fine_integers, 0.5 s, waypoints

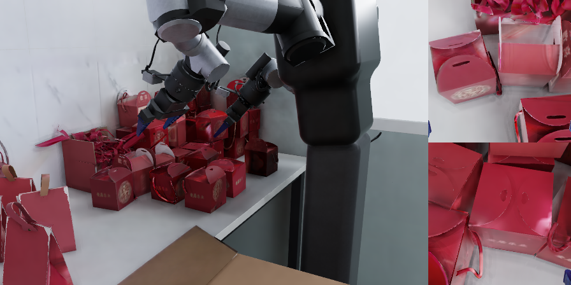R 390 -128 155, 67 22 -71, 31 -95 1, 102. L 397 226 232, 70 -6 -71, -9 -100 0, 102. Camera -323 1074 483, 50 -83 -25, -85 -52 0
39036,-12828,15523,-27653,-4439,-11476,10196,39740,22558,23225,28700,-1254,11774,10179

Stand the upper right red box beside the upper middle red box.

44016,-23676,23248,-29456,3795,-13155,10302,39748,22561,23210,28712,-1237,11750,10292
